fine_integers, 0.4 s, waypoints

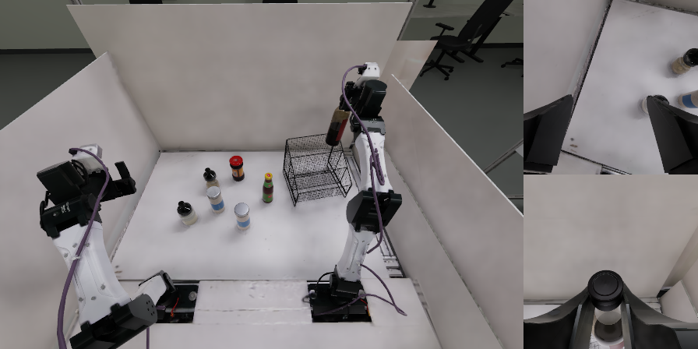R 594 -363 439, 100 -1 -3, -1 -100 0, 28. L 258 426 338, 86 24 -46, 27 -96 0, 92. Camera -126 -36 850, 63 0 -77, -1 -100 -1
59404,-36270,43899,22451,-113,21855,2842,25827,42640,33804,-25428,-3457,-15472,9180

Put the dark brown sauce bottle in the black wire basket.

59175,-36085,31895,22475,-149,21866,0,25841,42614,33799,-25440,-3436,-15482,9180
